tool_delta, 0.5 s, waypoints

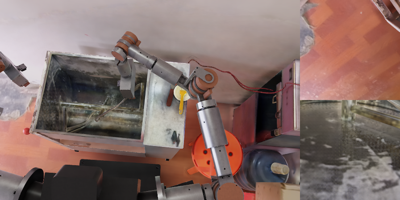R -79 1201 403, 11 98 -14, 4 14 99, 65. L -604 1235 472, 0 100 0, 68 0 -73, 72. Camera 1265, 0 96 28, 100 0 0

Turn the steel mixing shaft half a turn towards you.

R547544518485501509499 L500500500500500500500
